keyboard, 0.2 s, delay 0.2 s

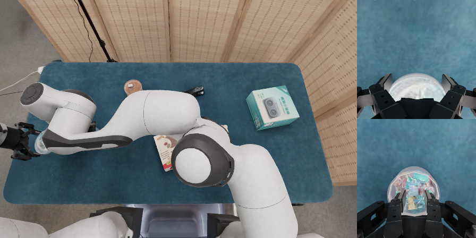R -376 772 243, 2 100 -2, 98 -2 17, 32. L -571 782 199, 26 96 6, -20 -1 98, 80. Camera 855, 1 93 37, 100 -1 0

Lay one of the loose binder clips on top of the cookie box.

L> x10
